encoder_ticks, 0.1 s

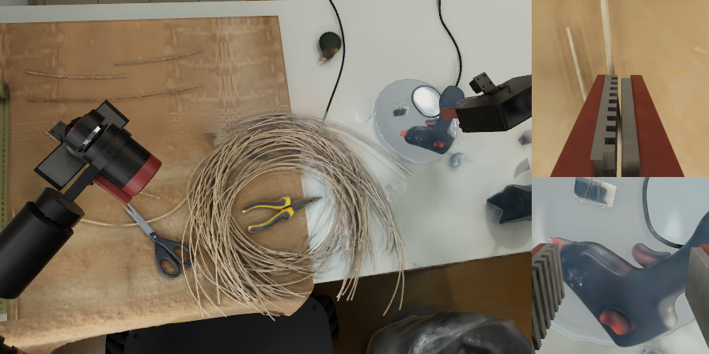R joints 152 -59 -102 -64 40 103 -22, 562 -442 127, 35 13 -93, 37 -93 1, 43. L joints -132 -99 136 -66 -4 102 -87, 558 250 53, 24 24 -94, 70 -71 0, 1. Camera 292 71 792, 25 -18 -95, -14 -98 15
3780,1373,882,1321,2502,3222,1798,43,547,921,3597,1295,2002,3203,1054,1

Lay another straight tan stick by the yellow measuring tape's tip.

3775,1371,880,1320,2502,3222,1801,43,575,973,3616,1178,1980,3232,1137,0
